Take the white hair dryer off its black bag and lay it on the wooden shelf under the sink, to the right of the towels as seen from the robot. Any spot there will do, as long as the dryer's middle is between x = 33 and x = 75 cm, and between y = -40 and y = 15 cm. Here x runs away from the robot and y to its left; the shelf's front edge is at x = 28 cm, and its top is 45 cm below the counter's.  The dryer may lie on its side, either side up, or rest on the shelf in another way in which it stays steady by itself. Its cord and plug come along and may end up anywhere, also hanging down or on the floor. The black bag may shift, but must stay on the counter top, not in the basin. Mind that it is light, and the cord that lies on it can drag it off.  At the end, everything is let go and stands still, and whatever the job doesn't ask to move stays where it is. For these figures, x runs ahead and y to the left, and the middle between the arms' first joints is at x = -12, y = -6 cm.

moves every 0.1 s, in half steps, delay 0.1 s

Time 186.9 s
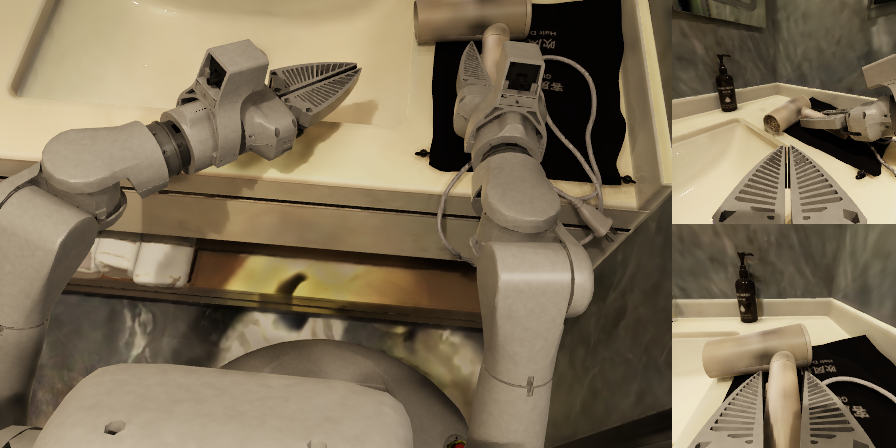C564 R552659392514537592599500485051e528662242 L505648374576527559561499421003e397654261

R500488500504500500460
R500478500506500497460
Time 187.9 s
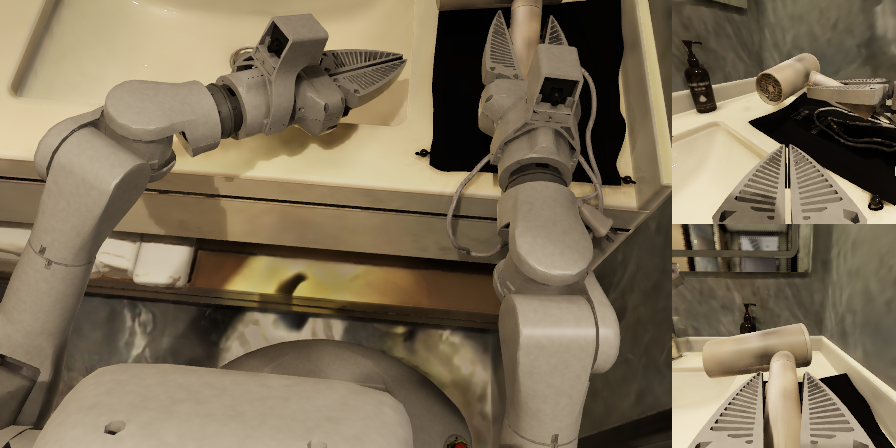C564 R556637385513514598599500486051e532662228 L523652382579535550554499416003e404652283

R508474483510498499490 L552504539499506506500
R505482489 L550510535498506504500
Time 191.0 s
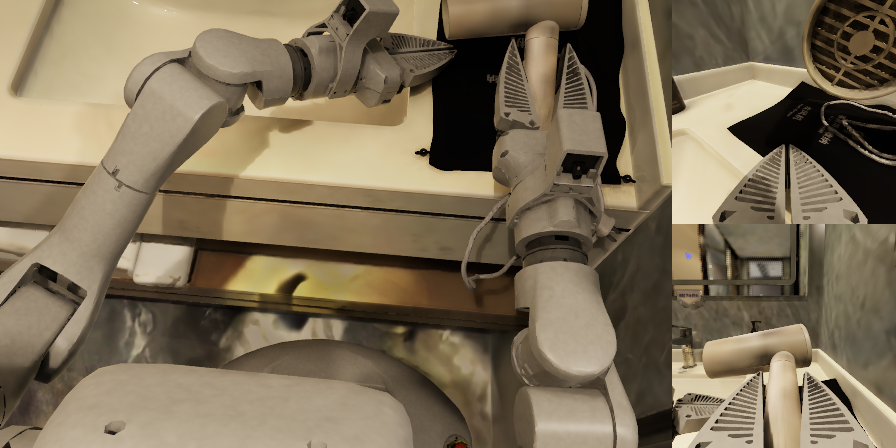C564 R555634366509503600600501491051e533651199 L538661392580541544549499413003e412645299

R489526423 L502506498
R487526425500496500490 L502506498
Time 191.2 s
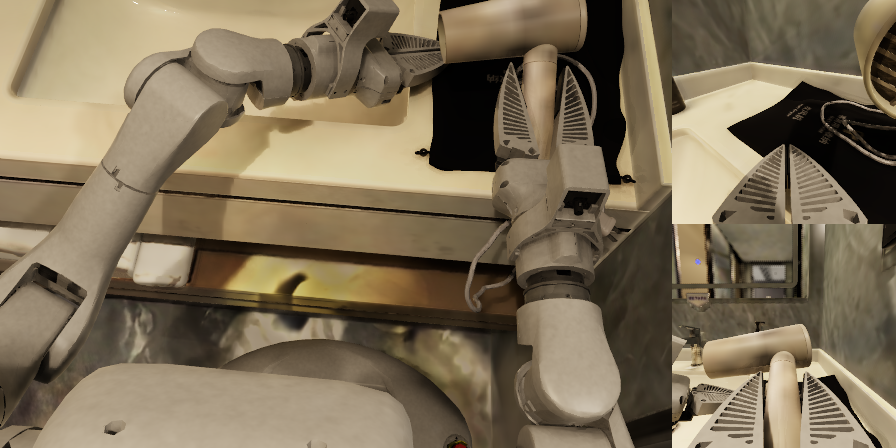C564 R554635357507501600600500493051e533643187 L538661392580541544549499413003e412645299

R485528425500494500490 L500506498
R485532425500494500490 L500506498
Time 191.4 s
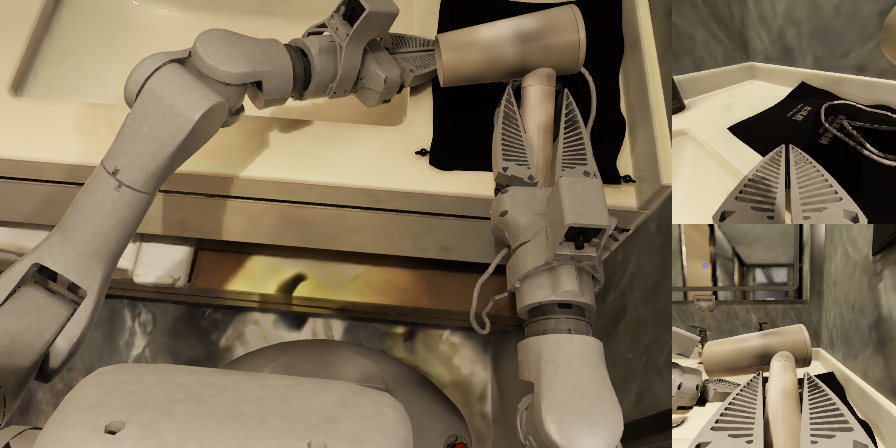C564 R552636350505500600600500495051e533635180 L538661392580541544549499413003e412645299

R485536425500494500490 L500506498
R483536425500494500490 L500506498
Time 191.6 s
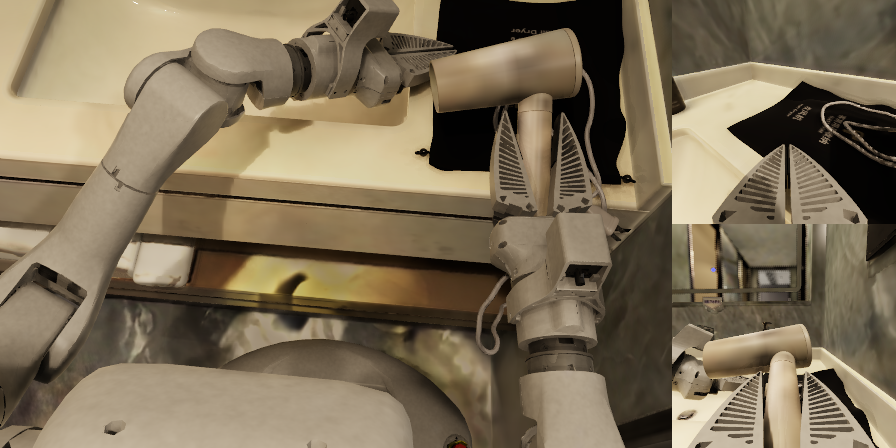C564 R551637345503498600600500497051e533629175 L538661392580541544549499413003e412645299

R481538425498494500490 L502506498
R481538427498494500490 L502506498
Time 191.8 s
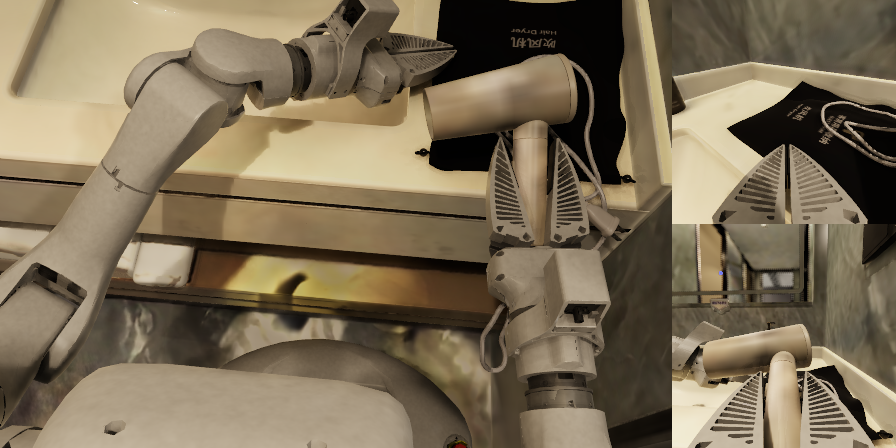C564 R549640338501498600600500499051e533622171 L538661392580541544549499413003e412645299

R481538427498494500490 L500506498
R479540428498494500490 L500506498
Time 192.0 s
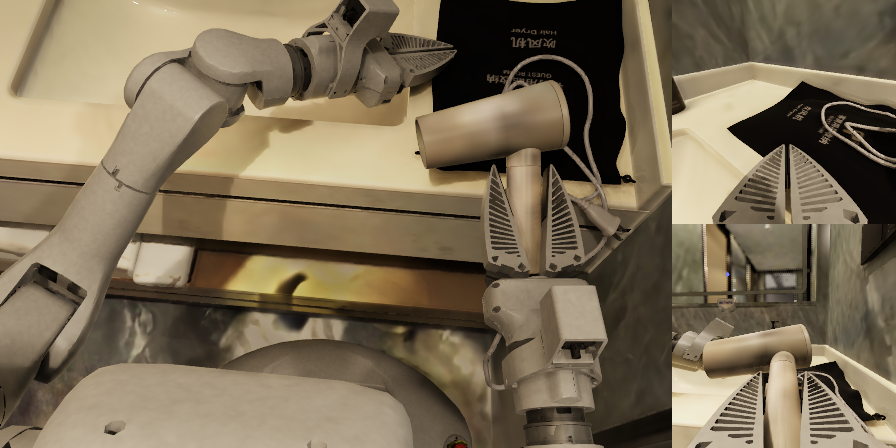C564 R547642332499497600600500501051e533616167 L538661392580541544549499413003e412645299

R477540430498494500490 L500506498
R480546434498494500490 L502506498
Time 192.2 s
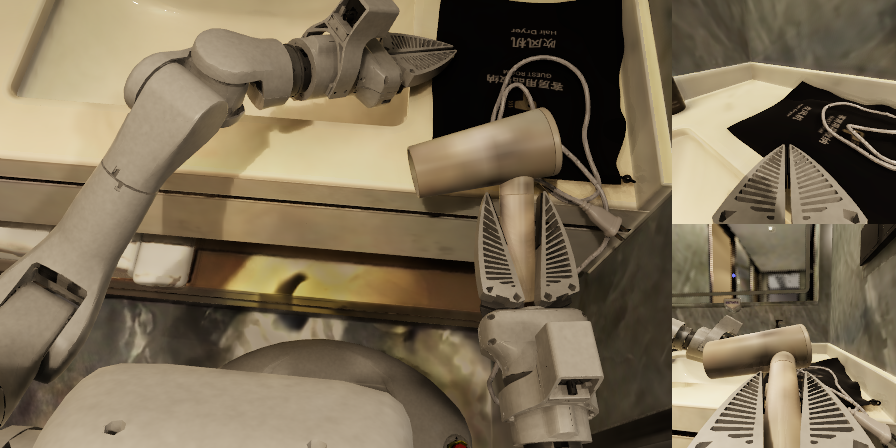C564 R545646323497497600600500503051e533610165 L538661392580541544549499413003e412645299

R480550436498492500490 L502506498
R480552440498494500490 L500506498
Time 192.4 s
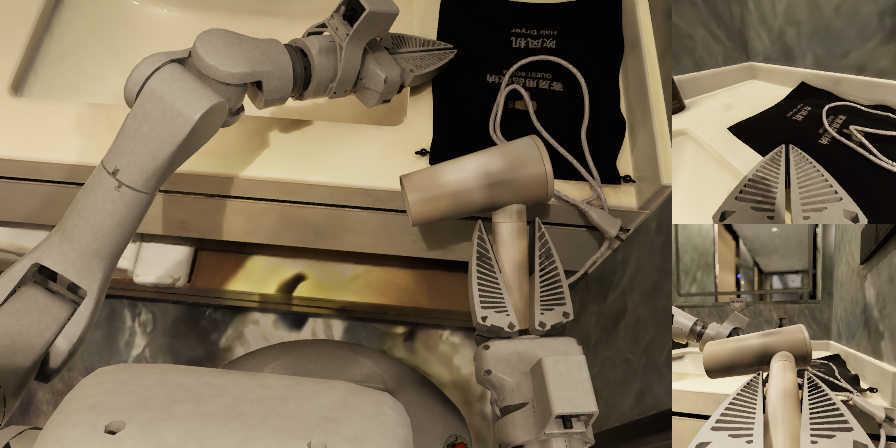C564 R543649319494497600600500506051e534609164 L538661392580541544549499413003e412645299

R485560447496496500490 L500506498
R486568455494496501490 L500506498
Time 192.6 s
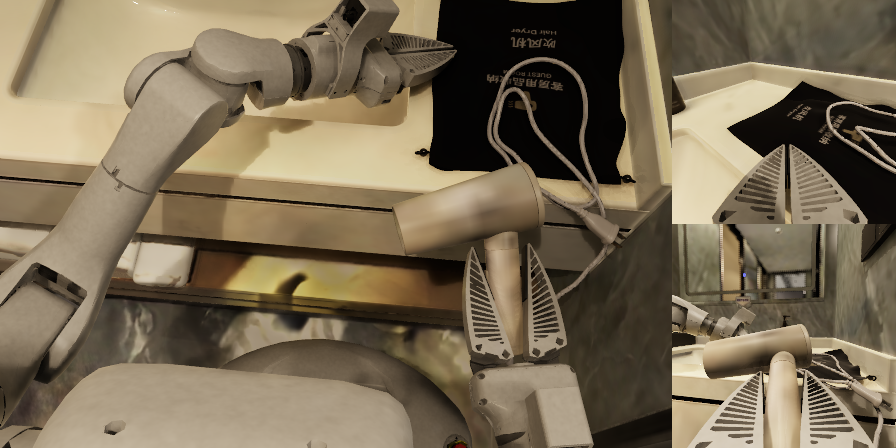C564 R542656313493498600600500507051e534608164 L538661392580541544549499413003e412645299

R484570459492496501490 L502506498
R489572471492496501490 L502506498
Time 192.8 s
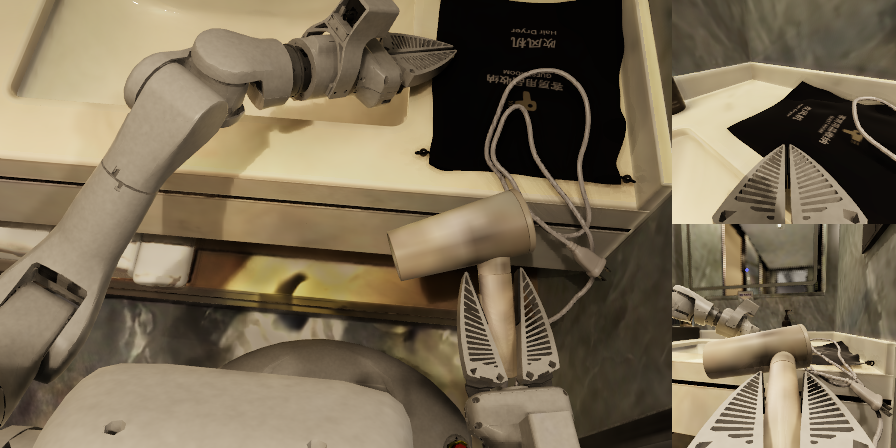C564 R541663309492500600600500508051e535609164 L538661392580541544549499413003e412645299

R492576479492498499490 L500506498
R495576484494498499490 L500506498
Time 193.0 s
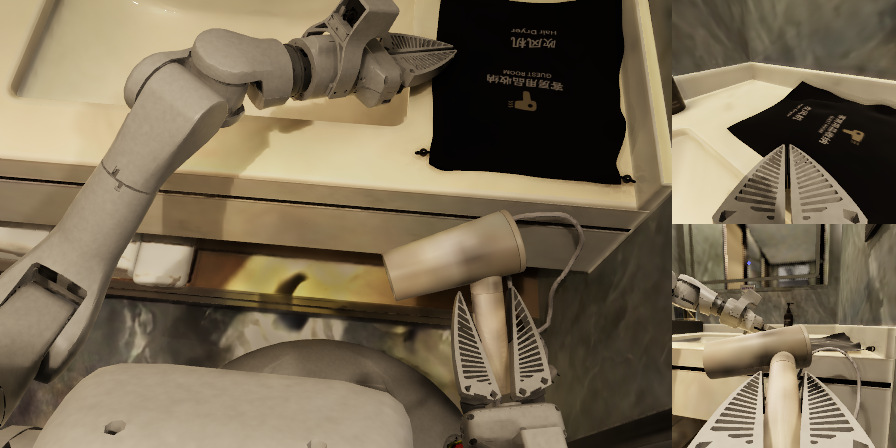C564 R541668307491502600600500509051e535611165 L538661392580541544549499413003e412645299

R497576488492498501490 L500506498
R497576492492500501490 L502506498
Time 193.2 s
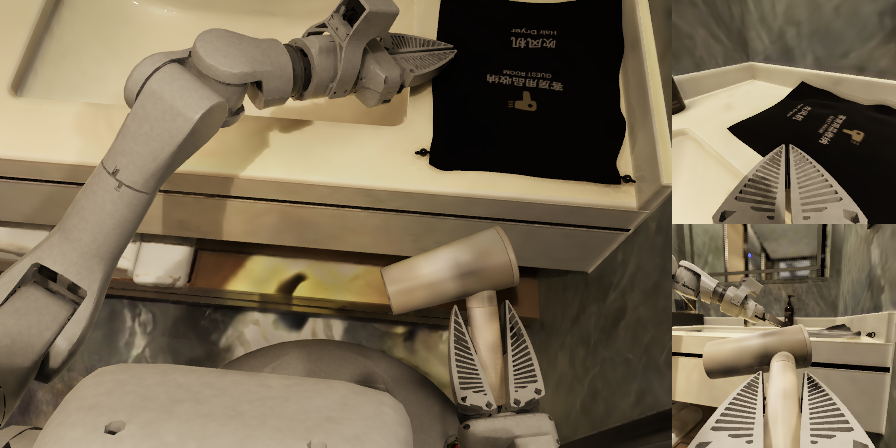C564 R541677306490505599600500510051e535615166 L538661392580541544549499413003e412645299

R497576492492500501490e492534517 L502506498
R497578492492500501490 L500506498
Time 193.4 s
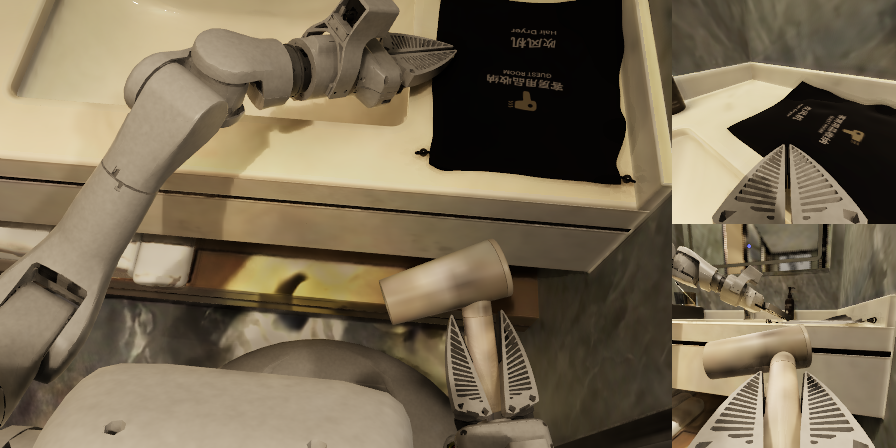C564 R541683305490507599600500510051e535617168 L538661392580541544549499413003e412645299

R499578494492500499490 L500506498
R499576494492500499490 L500506498
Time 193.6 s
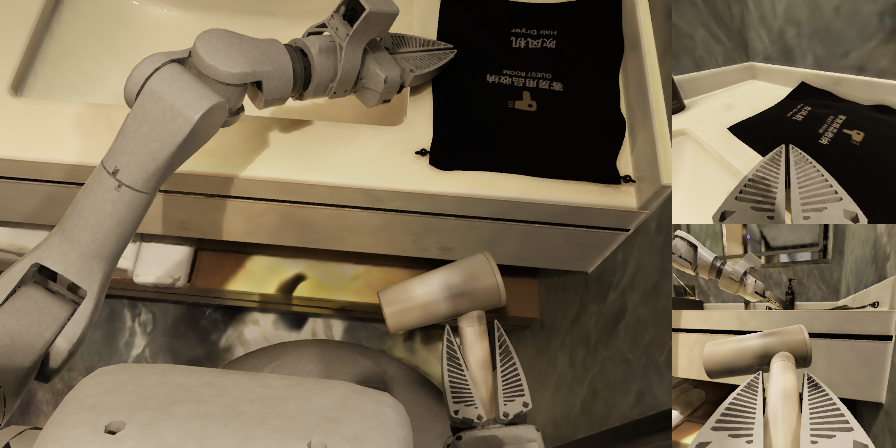C564 R541690305490510599600500510051e534621169 L538661392580541544549499413003e412645299

R497576492492500499490 L502506498
R497576492492500501490 L502506498
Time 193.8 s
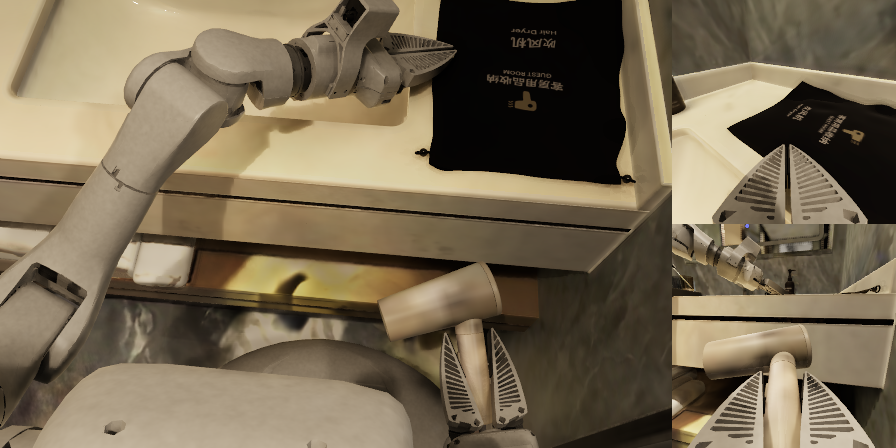C564 R542698304490513599600499510050e534624171 L538661392580541544549499413003e412645299

R497576492492500501490 L500506498
R495576492492498501490 L500506498
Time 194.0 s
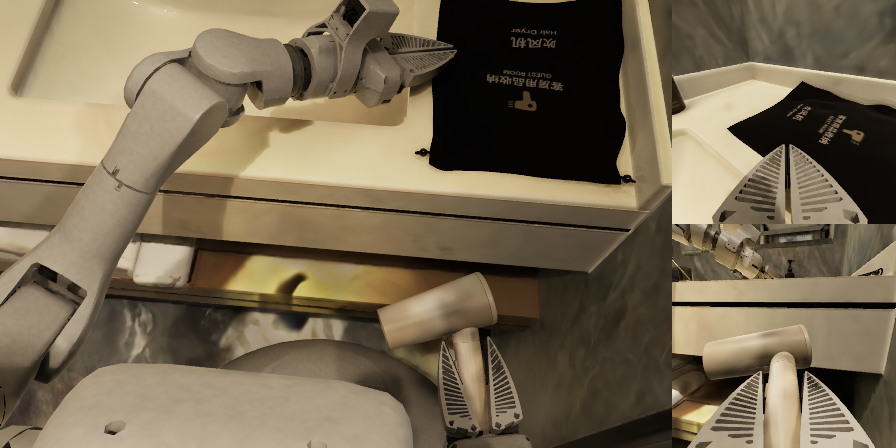C564 R542707303490516598600500510050e535628174 L538661392580541544549499413003e412645299

R495576492492498501490 L500506498
R495576494492498501490 L500506498
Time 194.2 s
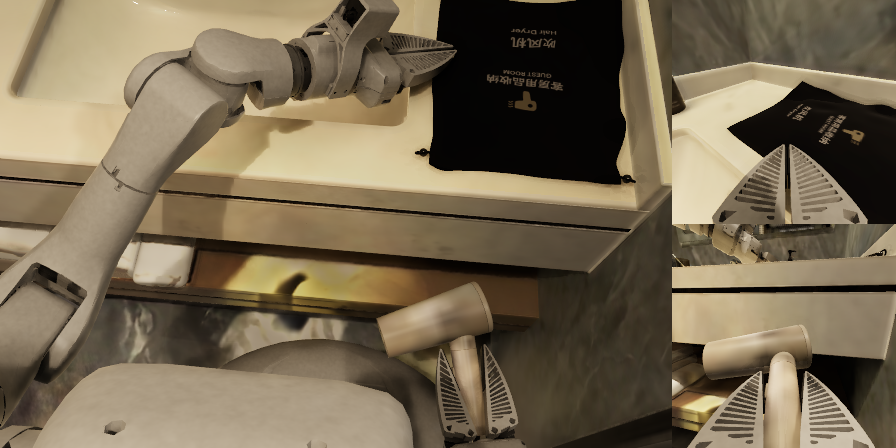C564 R542713302490518598599500510050e535631176 L538661392580541544549499413003e412645299

R495568494494500501490 L502506498
R495562494494500501490 L502506498
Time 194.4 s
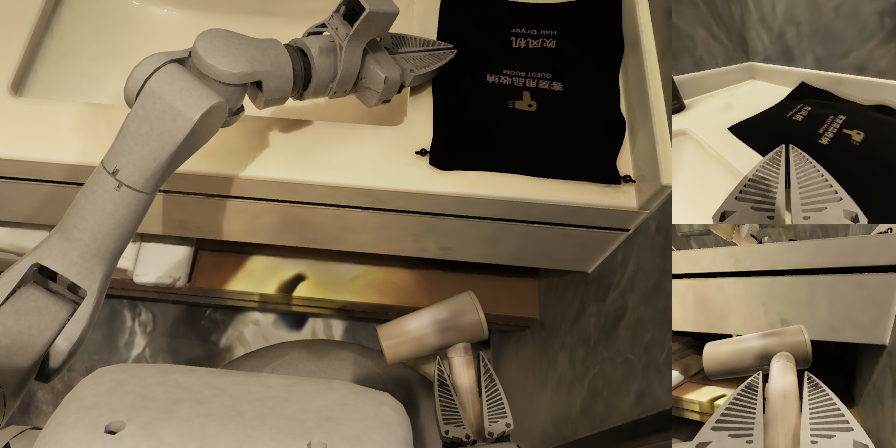C564 R543721302490521597599500510050e535635179 L538661392580541544549499413003e412645299

R493558495494500501490 L500506498
R493558495494500499490 L500506498
